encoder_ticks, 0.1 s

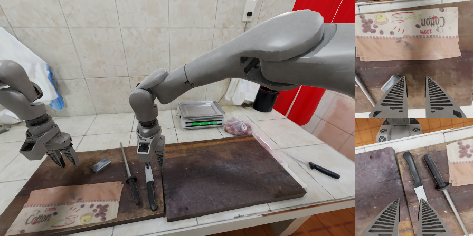R joints 60 5 -123 -77 18 14 62, 465 124 137, 7 0 -100, 6 100 0, 47. L joints -82 63 156 -77 56 -65 -9, 472 497 135, 7 1 -100, -8 100 0, 47. Base. Camera 54 28 643, 84 0 -54, 0 -100 0
2729,2107,651,1172,2258,2205,2748,47,1115,2761,3821,1167,2682,1311,1948,47,0,0,2048

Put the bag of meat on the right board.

2729,2107,651,1172,2257,2205,2748,48,1115,2761,3821,1167,2682,1311,1948,48,6,-8,2037
